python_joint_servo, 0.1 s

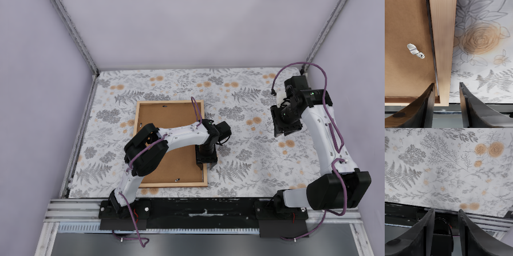R joints 2 79 80 -76 -2 -6, 245 -290 204, 25 5 -97, 18 -98 0, 31. L joints -57 120 87 -58 0 -59, 178 -18 25, -2 1 -100, 5 -100 -2, 32. Camera -158 19 959, 49 2 -87, 1 -100 -2
right.servo_j([0.041, 1.373, 1.394, -1.323, -0.032, -0.112])
right.gripper.move(0.031)
left.servo_j([-0.987, 2.092, 1.515, -1.012, 0.003, -1.035])
left.gripper.move(0.032)

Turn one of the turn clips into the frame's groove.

right.servo_j([0.269, 1.559, 1.431, -1.195, 0.006, 0.144])
right.gripper.move(0.045)
left.servo_j([-0.836, 1.796, 1.268, -1.045, -0.010, -0.860])
left.gripper.move(0.046)
